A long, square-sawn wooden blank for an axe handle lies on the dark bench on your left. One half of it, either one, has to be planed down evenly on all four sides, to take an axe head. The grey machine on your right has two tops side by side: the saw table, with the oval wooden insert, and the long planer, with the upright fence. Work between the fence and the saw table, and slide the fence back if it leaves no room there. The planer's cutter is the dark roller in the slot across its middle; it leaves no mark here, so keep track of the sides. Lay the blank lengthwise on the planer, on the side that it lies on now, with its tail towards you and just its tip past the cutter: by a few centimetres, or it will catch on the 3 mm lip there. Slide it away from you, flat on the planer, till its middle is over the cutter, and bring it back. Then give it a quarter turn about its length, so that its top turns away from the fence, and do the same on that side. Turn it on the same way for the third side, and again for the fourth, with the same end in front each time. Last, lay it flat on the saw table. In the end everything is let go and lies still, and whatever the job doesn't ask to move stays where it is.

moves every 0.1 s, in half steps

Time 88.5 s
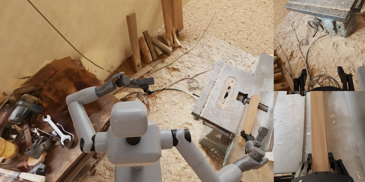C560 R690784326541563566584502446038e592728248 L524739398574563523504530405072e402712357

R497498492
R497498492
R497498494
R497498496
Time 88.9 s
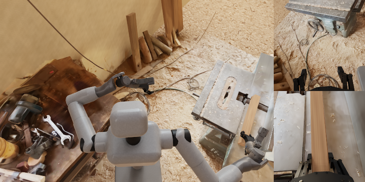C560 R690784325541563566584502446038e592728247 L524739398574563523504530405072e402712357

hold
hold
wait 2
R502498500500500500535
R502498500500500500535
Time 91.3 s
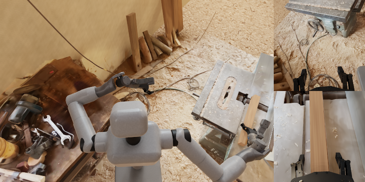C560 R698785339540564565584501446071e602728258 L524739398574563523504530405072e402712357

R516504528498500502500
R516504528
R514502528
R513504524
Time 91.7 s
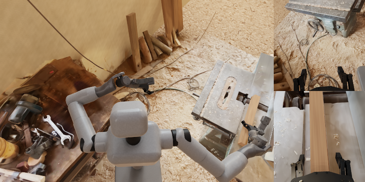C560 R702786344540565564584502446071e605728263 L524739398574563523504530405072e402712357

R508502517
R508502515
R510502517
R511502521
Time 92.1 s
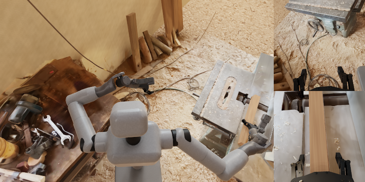C560 R704786347540565564584502446071e607728266 L524739398574563523504530405072e402712357

R509502519
R508502517
R508500515500500502500
R506500515
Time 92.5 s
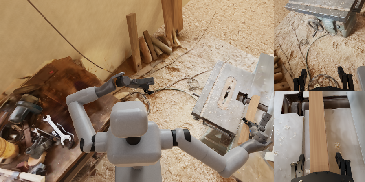C560 R705786350540566564584502446071e609728270 L524739398574563523504530405072e402712357

R506502513
R506502511
R504502512
R504502512
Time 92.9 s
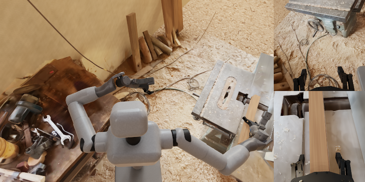C560 R706786352539566564584502446071e610727272 L524739398574563523504530405072e402712357

R503502510
R503500510
R503500510
R503500510
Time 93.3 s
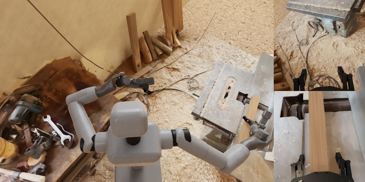C560 R707787353539566564584502446071e611727274 L524739398574563523504530405072e402712357

R503500510
R503500510
R503500510
R503502510
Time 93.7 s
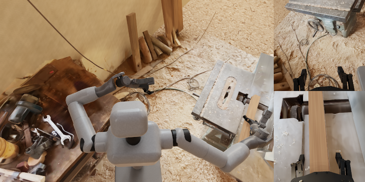C560 R708787354539566564584502446071e612727275 L524739398574563523504530405072e402712357

R503502510
R501500508
R501500504
R498500502
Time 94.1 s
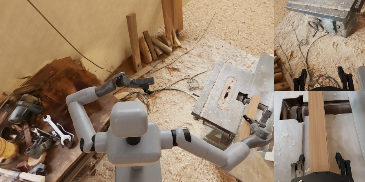C560 R709787355539566564584502446071e612727277 L524739398574563523504530405072e402712357

hold
hold
hold
hold
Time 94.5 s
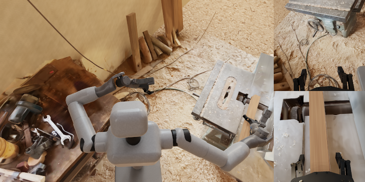C560 R709787355539566564584502446071e612727277 L524739398574563523504530405072e402712357

R500500500500500502460
R500500500500500502460
R500500502498500500460
R500500502498500500460
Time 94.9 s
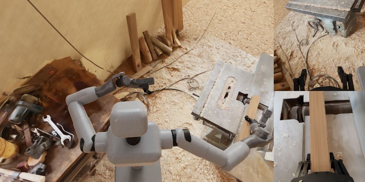C560 R709787355539566564584503446040e612727277 L524739398574563523504530405072e402712357

R500500500500498500460
R500500500500498500460
hold
R495494509
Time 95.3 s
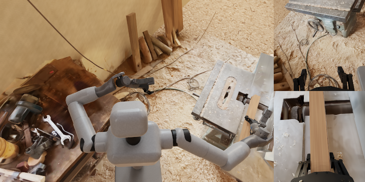C560 R709787355539566564584503447040e613727277 L524739398574563523504530405072e402712357

R490486517
R487480524
R489476526
R490474528
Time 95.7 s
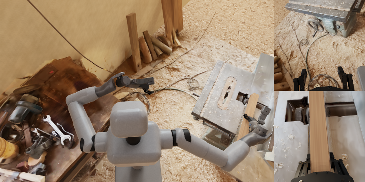C560 R706785358538567563584502446040e612727276 L524739398574563523504530405072e402712357

R490474528
R488480530
R486486530
R484490532
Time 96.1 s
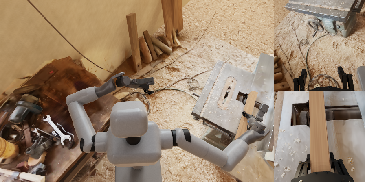C560 R704783363539567563584502446040e612727276 L524739398574563523504530405072e402712357

R485492534
R485492534
R485490534
R485490534
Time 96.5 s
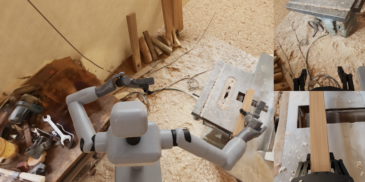C560 R701783369539567563584502446040e612728277 L524739398574563523504530405072e402712357

R489490526
R489490526
R488492530
R485490534
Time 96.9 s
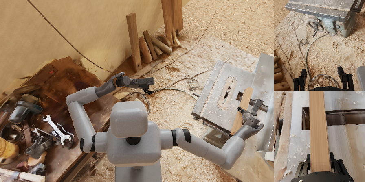C560 R698783373539567563584502446040e612729279 L524739398574563523504530405072e402712357

R485488536
R485488536
R485488536
R485488536
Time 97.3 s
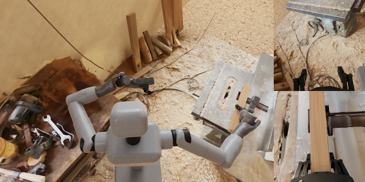C560 R696783377539567563584502446040e612730280 L524739398574563523504530405072e402712357

R490488528
R490488530
R490490532
R485488534
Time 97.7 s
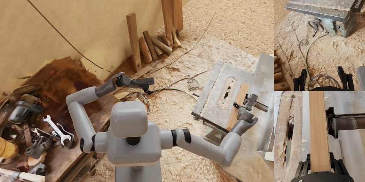C560 R693783382539567563584502446040e612731282 L524739398574563523504530405072e402712357

R486486532
R488488530
R490488528
R492488527
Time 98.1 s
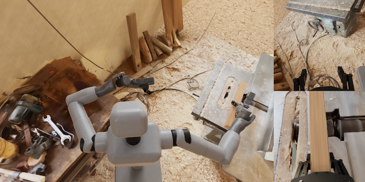C560 R691783386538567563584502446040e612732284 L524739398574563523504530405072e402712357

R493488525
R493488521
R493488519
R495488519
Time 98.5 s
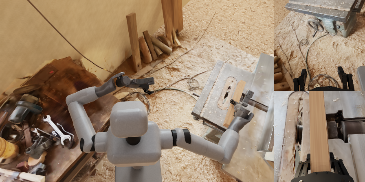C560 R689783389538567563584502446040e612733285 L524739398574563523504530405072e402712357

R498492514
R500496512
R501496510
R501496510
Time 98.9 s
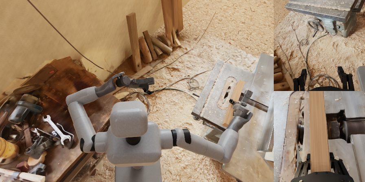C560 R689785390538567563585502447040e612733286 L524739398574563523504530405072e402712357

R501496510
R499498510
R499498510
R501498510
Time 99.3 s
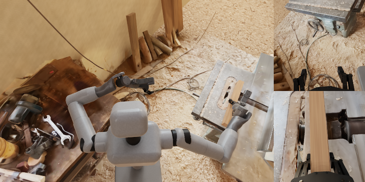C560 R688786390538567563585502447040e612733286 L524739398574563523504530405072e402712357

R501498510
R501496510
R499496510
R501500508
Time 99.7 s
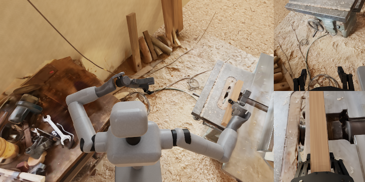C560 R688787392538567564585502447040e612734287 L524739398574563523504530405072e402712357

R501500506
R501500504
hold
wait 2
R500500502500500500533
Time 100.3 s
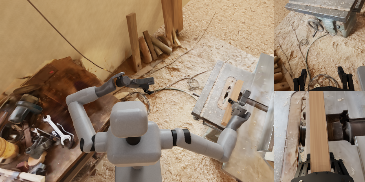C560 R688787392539566564585502447040e612734287 L524739398574563523504530405072e402712357

R500500500500500500533
R500500500500500500529
R500500500500500500510
hold
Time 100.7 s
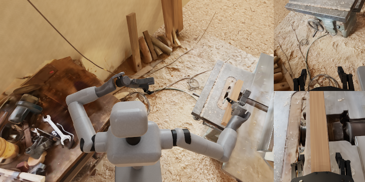C560 R688787392538566564585502447071e612734287 L524739398574563523504530405072e402712357

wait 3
R500488498
R497476494
R497470494
R497472494
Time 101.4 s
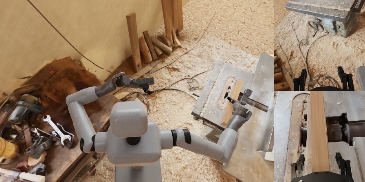C560 R688782392538566564585503447071e612733286 L524739398574563523504530405072e402712357

R497472494
R495472495
R497478494
R497480494
